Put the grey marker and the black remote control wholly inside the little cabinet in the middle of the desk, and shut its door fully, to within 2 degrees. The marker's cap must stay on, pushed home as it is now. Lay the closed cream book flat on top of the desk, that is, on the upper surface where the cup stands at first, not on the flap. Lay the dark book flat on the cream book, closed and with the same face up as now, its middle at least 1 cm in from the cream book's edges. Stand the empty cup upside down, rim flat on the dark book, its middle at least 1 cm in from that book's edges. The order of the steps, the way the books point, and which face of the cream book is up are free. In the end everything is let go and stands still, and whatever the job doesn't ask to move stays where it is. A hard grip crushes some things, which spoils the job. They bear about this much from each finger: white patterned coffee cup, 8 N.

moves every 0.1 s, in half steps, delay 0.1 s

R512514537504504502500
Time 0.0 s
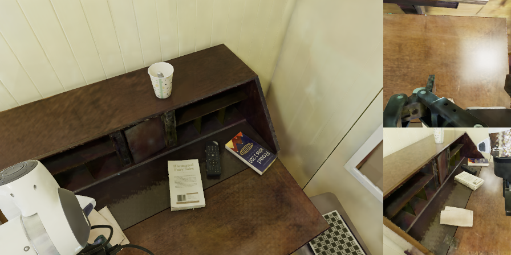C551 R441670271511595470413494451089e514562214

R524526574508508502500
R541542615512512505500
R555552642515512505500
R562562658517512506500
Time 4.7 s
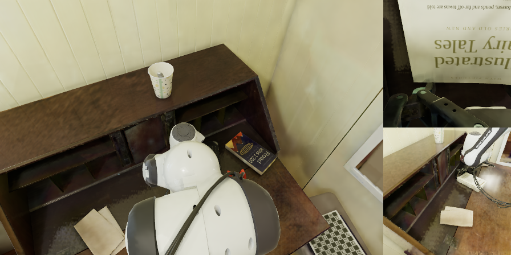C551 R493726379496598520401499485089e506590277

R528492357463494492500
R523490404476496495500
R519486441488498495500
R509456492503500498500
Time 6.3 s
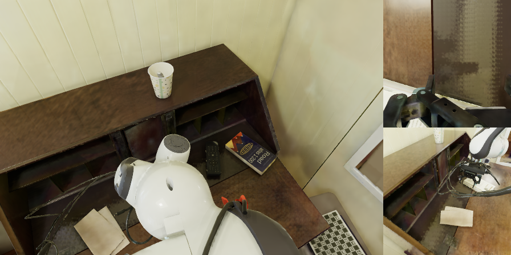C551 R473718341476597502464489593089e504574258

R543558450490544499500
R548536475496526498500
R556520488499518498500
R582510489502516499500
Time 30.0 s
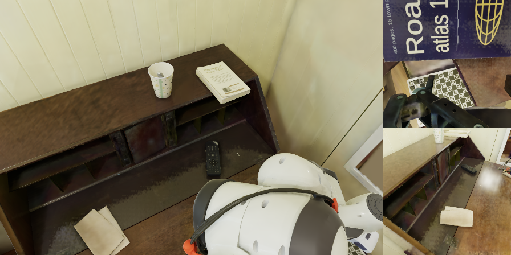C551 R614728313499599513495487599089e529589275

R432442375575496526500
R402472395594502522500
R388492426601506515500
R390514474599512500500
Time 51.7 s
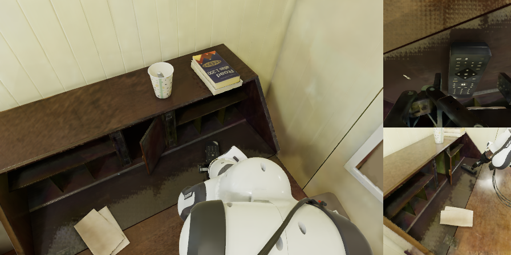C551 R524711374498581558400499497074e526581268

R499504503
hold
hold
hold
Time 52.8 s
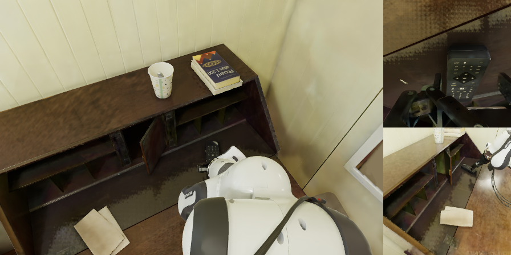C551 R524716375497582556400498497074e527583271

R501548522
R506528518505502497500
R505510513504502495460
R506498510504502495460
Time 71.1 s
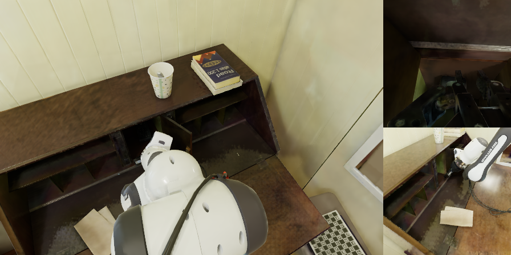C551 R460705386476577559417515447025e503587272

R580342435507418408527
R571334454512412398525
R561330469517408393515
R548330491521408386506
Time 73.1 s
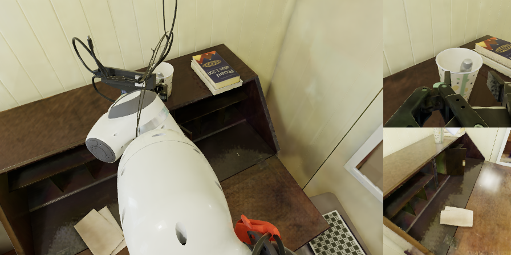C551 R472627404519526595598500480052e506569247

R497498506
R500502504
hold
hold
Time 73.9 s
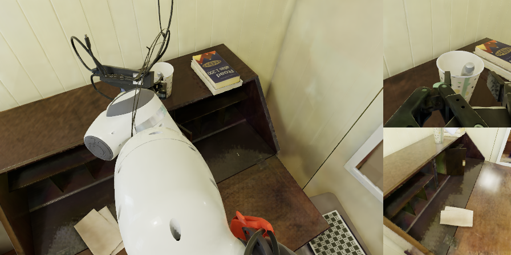C551 R471627405520526595598499480052e505569248

R510502517503498505500
R522504538505496509500
R524508553505496509500
R518514563504496507500
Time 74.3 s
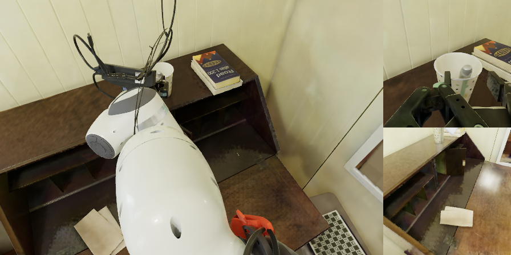C551 R474626408520525595598500479052e505570250

R507516556503494505488
R498516548503494505488
R493512532503494505490
R493506520501494506500
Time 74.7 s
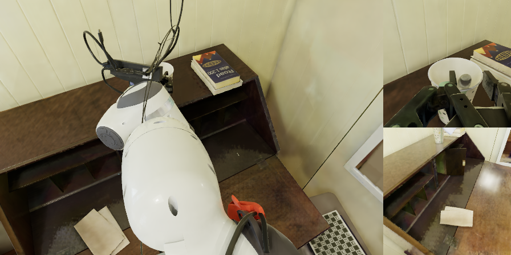C551 R476628414521524595598500478040e504572254

R495502512501494506500
R497500506501494506500
R499502505501494506500
R499504503501494506500
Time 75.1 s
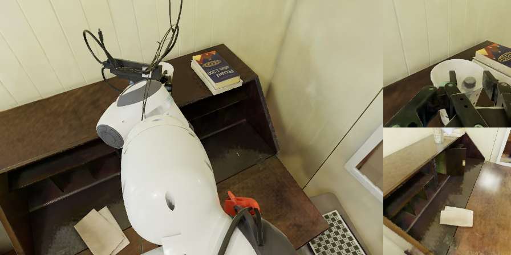C551 R475628415520524595598501479040e503573256

R500504504500496504500
R499504503
hold
R496500500
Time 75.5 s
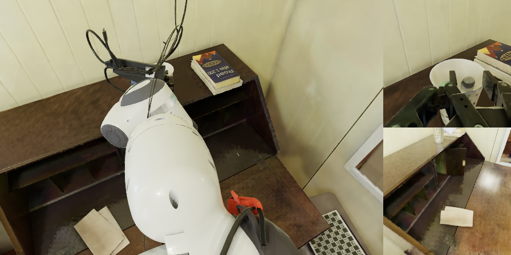C551 R476629415518525595598503481040e504573256

R496500500
hold
hold
hold
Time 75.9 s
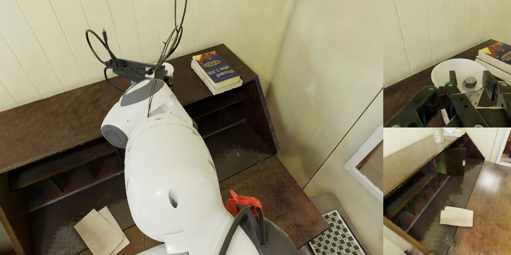C551 R475629415518525595598503481040e504574256

hold
hold
hold
R502498499502500499460
R502498499502500499460
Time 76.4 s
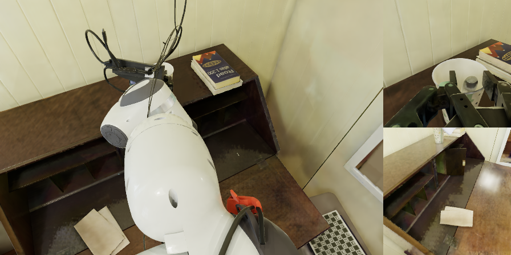C551 R475629415517525595598503481038e504574256

R502498499500500500463
R502500499500500500473
R502500499500500500481
R501498497500500500482
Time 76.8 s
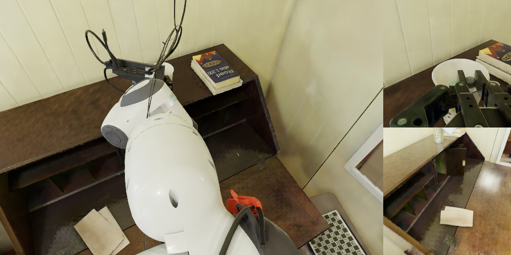C551 R475628416517524595598503481019e504573256

R500482500498500501482
R501464502495500503490
R503428505481498507490
R505408509472498507490
R504410507475494505490
R502400508476494507490
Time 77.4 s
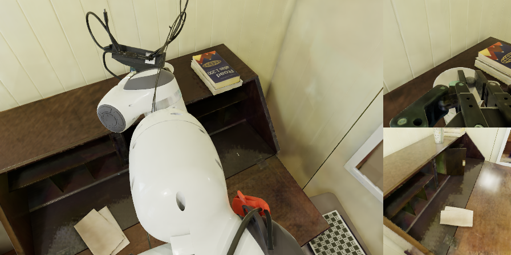C551 R476618418517534593598506480019e505573256

R499422503478492506490
R499414505474492506490
R498428504477492504490
R503404510474492503490
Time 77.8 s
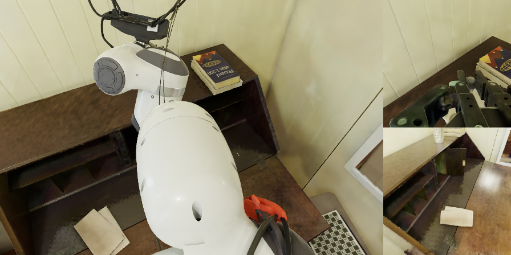C551 R476605419513544589598510481019e507572255

R509384516471494505490
R511390503471494514490
R508408491475494524490
R508456470479498535490
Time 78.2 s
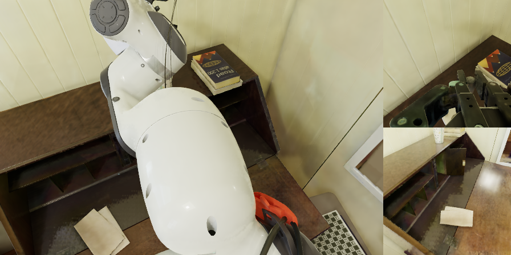C551 R478588420508555583597515481019e509572255

R511492452483504542490
R512528426484514548490
R512552401486522552490
R511578376489530557490
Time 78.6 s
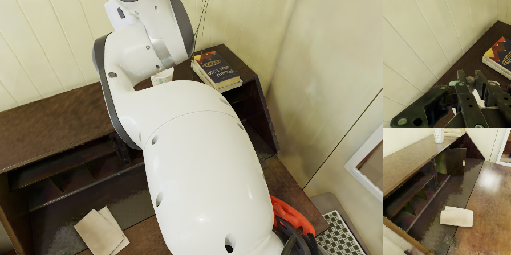C551 R481587415500561580590535473019e511570251

R512596357494534561490
R517618342496538565490
R523634332497542567490
R527648327498544568490
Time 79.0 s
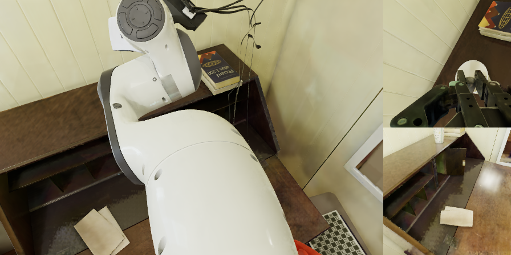C551 R481600400495561579568560458019e513565237

R527654324498544568490
R523662329496542569490
R521666333496542569490
R518670348493540571490
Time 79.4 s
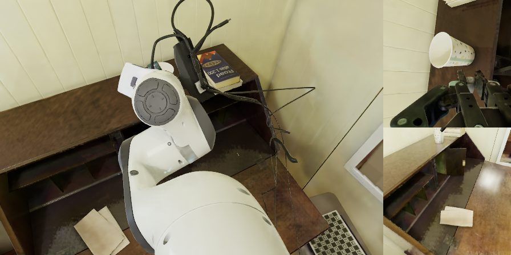C551 R482623380491559580533578446019e513562225

R516672361490540571490
R511674387485540569490
R507674408481540571490
R496674442476540570490
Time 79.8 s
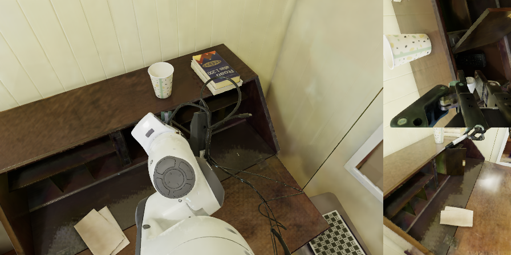C551 R482650363484561578493578438019e511563223

R488678468471540570490
R476680502464540569490
R466680529461538569490
R455674558459536568490
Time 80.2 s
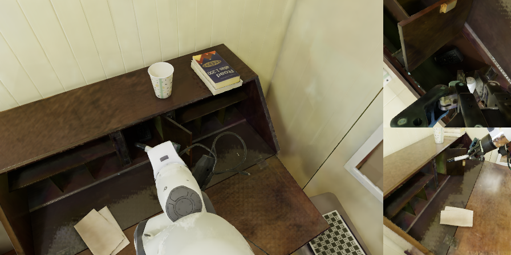C551 R479676358477568570457557430019e514566239

R447668580459536568490
R437656602460532567490
R427646614461530564490
R422628624466524557490
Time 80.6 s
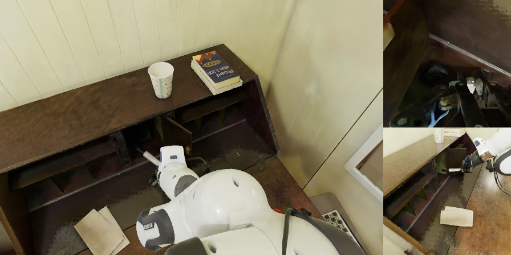C551 R470698368465572560431524432019e523578264

R419614631469518550490
R409588634480510533490
R403570635488506519490
R406558622495502507490
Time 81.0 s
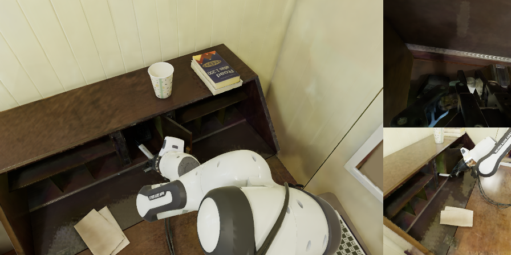C551 R459710385455570555423500436019e529596282

R409554606
R430550582
R450548566
R476540542
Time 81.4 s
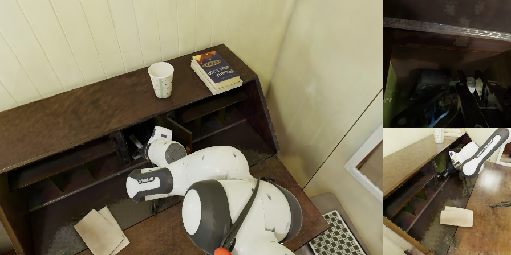C551 R446714399453569555423498436019e523608290

R492532526497500495490
R502526511497500495490
R504522502496500493490
R501520497496498493514
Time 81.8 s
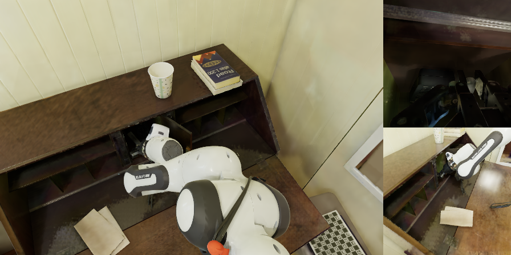C551 R445716402453568555423498437019e521612292

R501520495496498493507
R500516496497498495507
R501512497
R501506497
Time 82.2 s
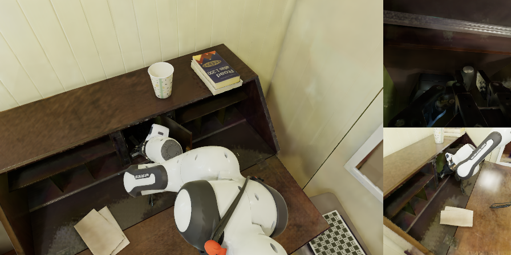C551 R445718402454570554423498436025e520612292

R502502499
hold
hold
hold
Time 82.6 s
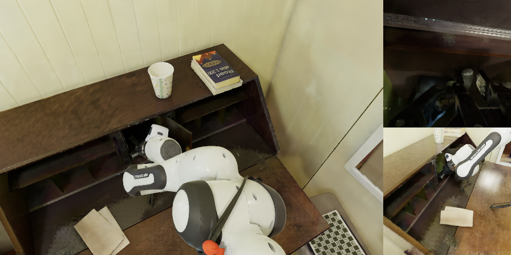C551 R445718402454571554423499436025e520612292

hold
hold
R515494478
R528490456
R545476414
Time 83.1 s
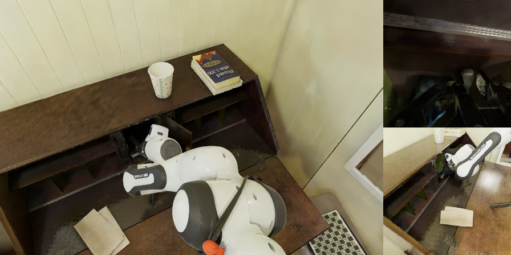C551 R446719401454571553423499436025e521611291

R556460377
R583450357499506498475
R609444349497510495475
R641446356493518492477
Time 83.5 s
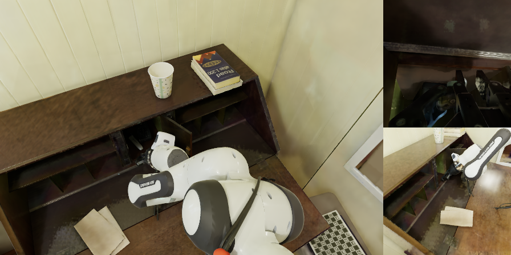C551 R456716388456571555422500437013e526602286

R661448367491526492488
R675450387491534492500
R678452404491540492500
R670452431492542493500
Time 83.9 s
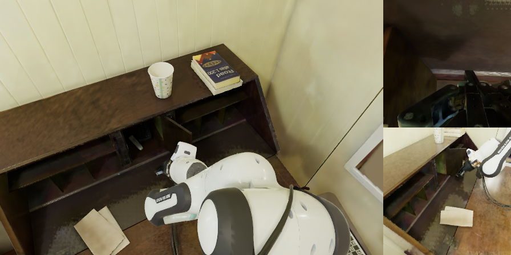C551 R481712375468576557414502449000e531588275

R665454453494544494500
R645454483496544498500
R629456506496542500500
R594458534499538505500
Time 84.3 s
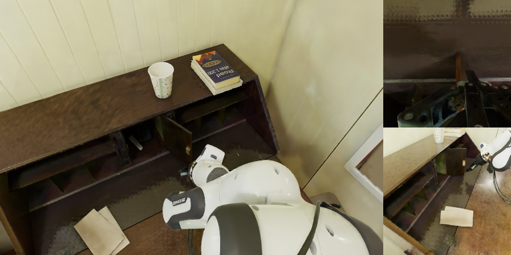C551 R507707373483578560405504468000e532581267

R568458558500534507500
R528464572502528511500
R495468579503524512500
R451480551502516511500
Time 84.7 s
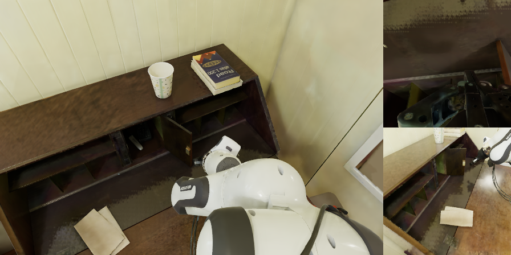C551 R517701382491577563402503482000e529579266

R420494526501510509500
R393504495500504507500
R381508474499500505500
R388502454500496504500
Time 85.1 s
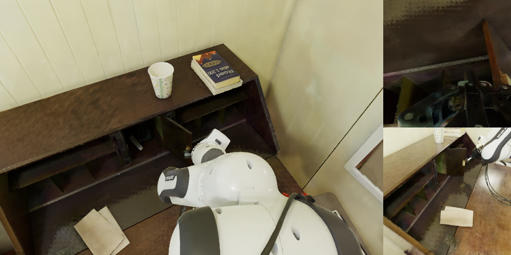C551 R505700384491577563401501485000e521579266

R385498442502488503500
R360500438500482504500
R347502441501482506500
R500500500500500500500
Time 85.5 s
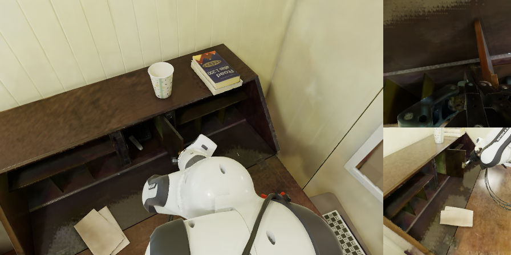C551 R497700379490578562402501482000e516577264

R500500500
R525498515
R520500511
R503504505
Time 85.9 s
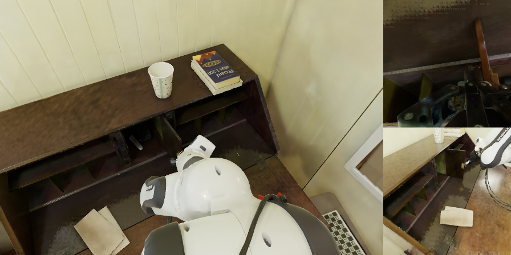C551 R497699378490577563402502482000e515577264

R496506500
R496506500
R496506500
R490510487500496504500
R485512474501492506500
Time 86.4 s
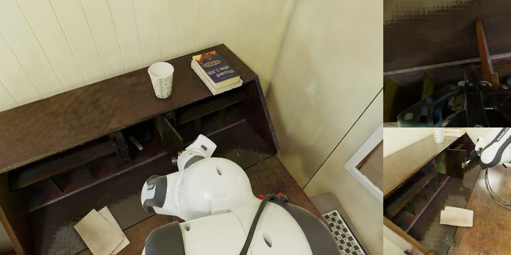C551 R497699378490577562402502482000e516577264

R465510465501486506500
R449506456501480506500
R416500459503474505500
R391494464505468504500
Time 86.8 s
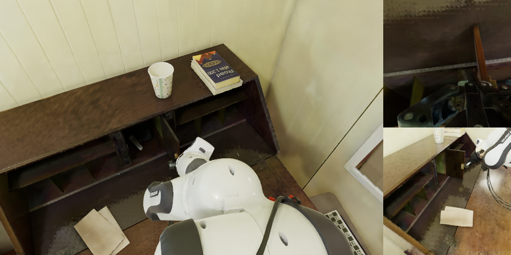C551 R491701374483578560404500472000e518577264

R370484483508474507500
R359476501512482509500
R358470527515490510500
R361468551517494509500
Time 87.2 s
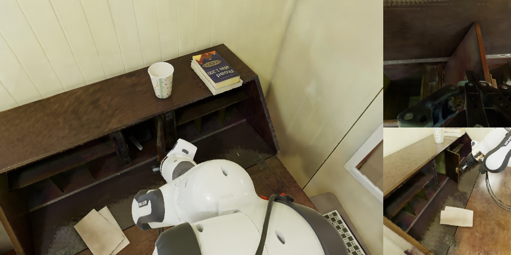C551 R472698372474576560408500460000e516578264

R381472569517496509500
R399476582517496506500
R430484582516498504500
R452490581514498504500
